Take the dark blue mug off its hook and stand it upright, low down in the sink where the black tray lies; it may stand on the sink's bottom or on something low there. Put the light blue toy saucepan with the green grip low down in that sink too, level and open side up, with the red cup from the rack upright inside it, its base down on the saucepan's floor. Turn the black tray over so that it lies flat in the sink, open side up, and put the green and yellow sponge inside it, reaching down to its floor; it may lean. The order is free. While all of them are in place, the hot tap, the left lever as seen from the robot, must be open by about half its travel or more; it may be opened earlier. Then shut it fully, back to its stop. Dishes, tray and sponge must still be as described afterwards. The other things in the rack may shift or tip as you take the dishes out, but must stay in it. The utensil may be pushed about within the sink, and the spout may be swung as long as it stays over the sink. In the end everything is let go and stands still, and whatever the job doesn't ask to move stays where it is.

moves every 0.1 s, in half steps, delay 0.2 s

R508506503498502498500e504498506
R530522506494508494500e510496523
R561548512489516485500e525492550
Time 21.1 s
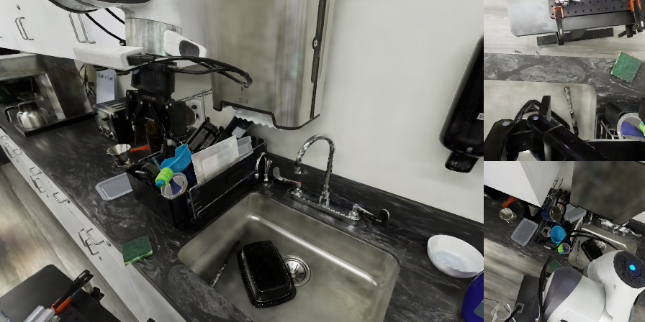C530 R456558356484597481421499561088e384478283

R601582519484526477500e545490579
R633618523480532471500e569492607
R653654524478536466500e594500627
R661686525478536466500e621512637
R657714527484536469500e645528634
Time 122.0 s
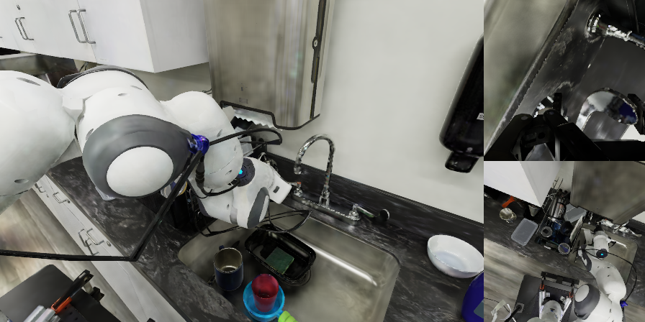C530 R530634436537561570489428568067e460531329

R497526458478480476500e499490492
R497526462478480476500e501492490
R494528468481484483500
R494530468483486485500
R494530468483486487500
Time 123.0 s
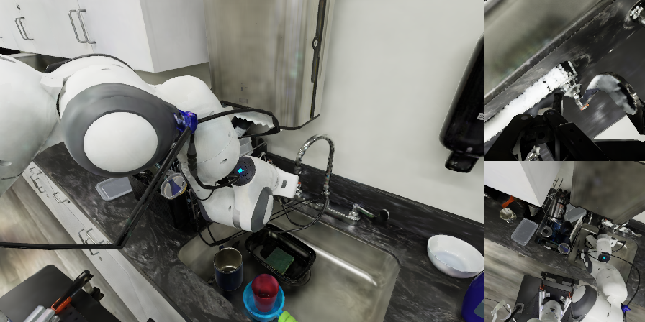C530 R535631427543562566460448575067e457526329

R483536487490492497500
R483536487490492499500
R481536487492492499500
R483536487492494499500
R487530489494496500500
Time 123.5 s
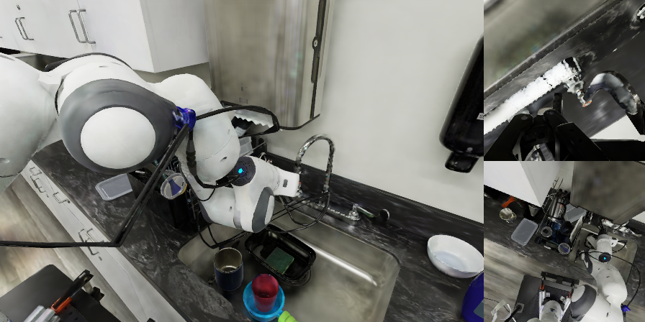C530 R536631426543562565457451576067e456525330

R494520494
R502512498e509508493
R506506502e509508493
R508502505
R506500506
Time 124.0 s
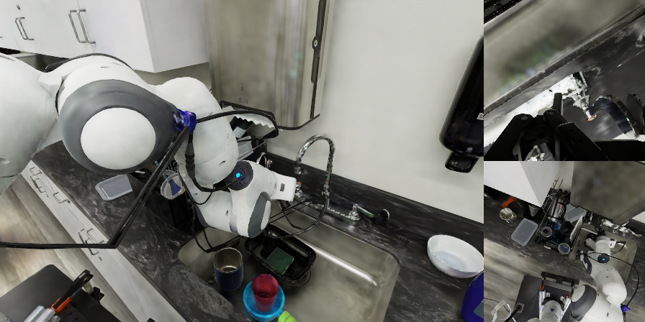C530 R533635424542565564454454576067e457525330

R506498506
R506496506
R504496504
R504496504
R504496504
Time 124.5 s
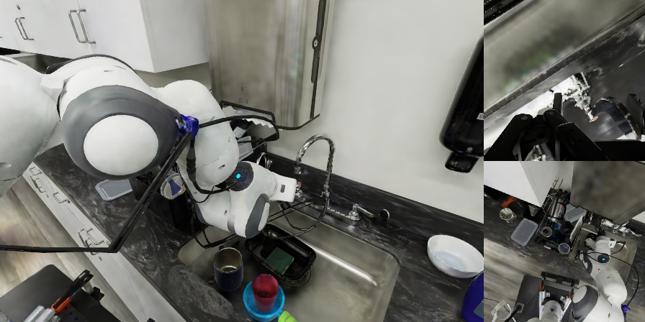C530 R533636424542565564455454577067e457526329

R504496504
R502498504
hold
hold
hold
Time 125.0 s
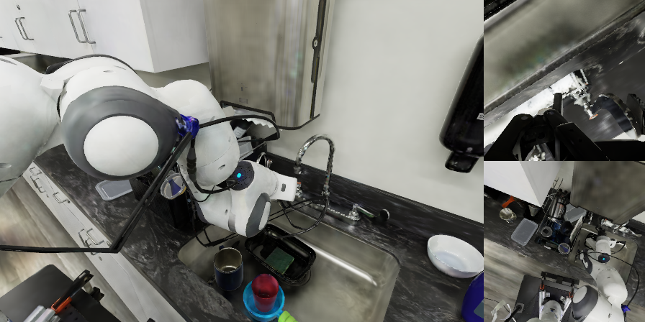C530 R534635424542564564455453576067e457526329

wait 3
R489486513502502504500
R478474525505506508500
R465460536507508513500
R457450541509510515500
R455448539511516521500
R455448537512520527500
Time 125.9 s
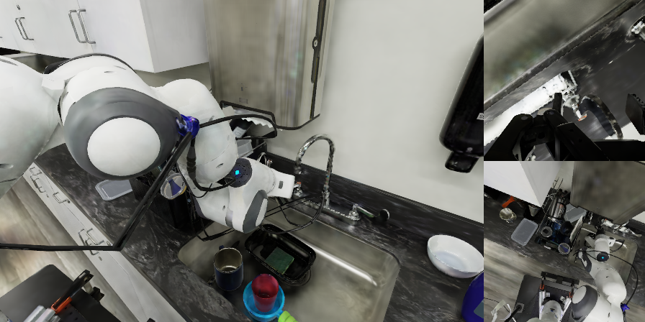C530 R532633429542563566457450575067e457526329

R464460528516522535500
R472464526522524538500
R483472521523526542500
R491478519523526542500
R494486526525526544500
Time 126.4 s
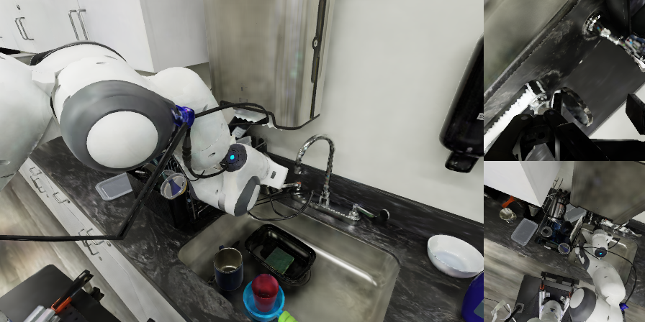C530 R527627437539563568475437573067e456523329

R500490536527526544500
R503494542527524544500
R509496547525522542500
R511498545522518538500
R513500541520516533500
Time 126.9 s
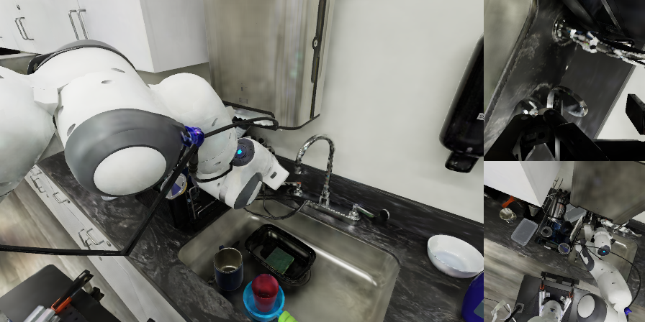C530 R527624441533562571502424565067e460526323

R514500535516514527500
R512502529512512523500
R512502525511512521500
R510502523509512519500
R511502521509510519500
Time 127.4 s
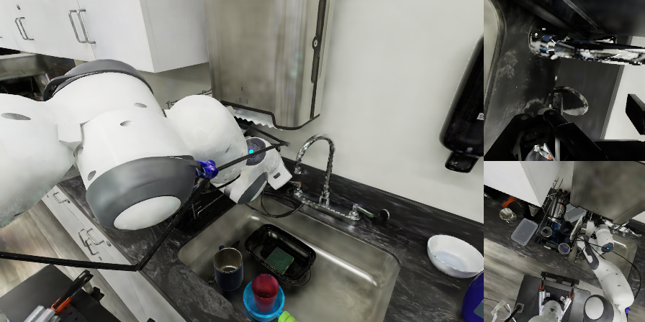C530 R529624447528560575519420557067e464533319

R511502519509510519500
R511502519509510519500
R511502519509510519500
R509502515505508514500
R507504515503506510500
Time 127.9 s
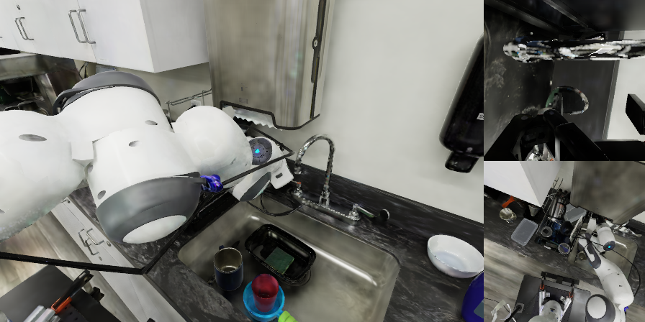C530 R531624449526559576528420553067e465537319

R505504514504506506500
R505502514504506506500
R505502514504506504500
R505502514504506504500
R505502514504506504500
R505502514504506504500
R500490500504506504500
R495478486504506504500
R488464463504506504500
R480450441504504504500
R470456414500504504510
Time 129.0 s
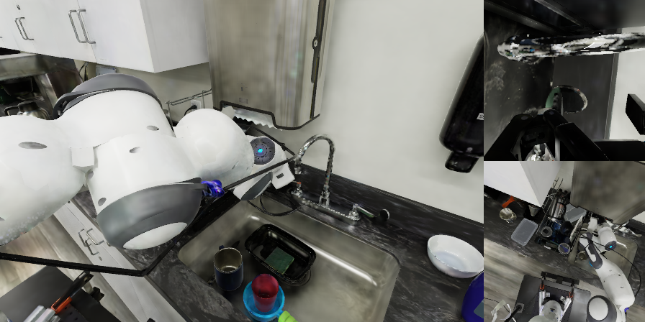C530 R532623449525559576531420552067e466537316

R463468399498502502510
R457482399496502500508
R456492409496500500511
R457496423498500500511
R462496437498500500509
